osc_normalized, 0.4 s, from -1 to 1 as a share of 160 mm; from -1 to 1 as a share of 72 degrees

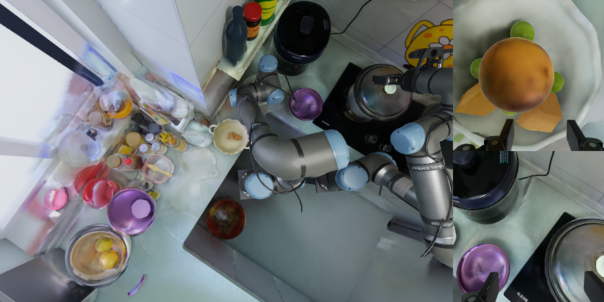R 378 -272 428, 48 0 -88, 0 -100 0, 88. L 467 136 61, -11 -5 -99, -46 -88 9, 58. Camera 79 353 1202, 10 -1 -100, -9 -100 0

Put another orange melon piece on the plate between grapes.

[0.000, 0.000, 0.000, 0.000, 0.000, 0.000, -1.00, -0.361, 0.274, 0.282, -0.016, -0.091, -0.323, -0.28]
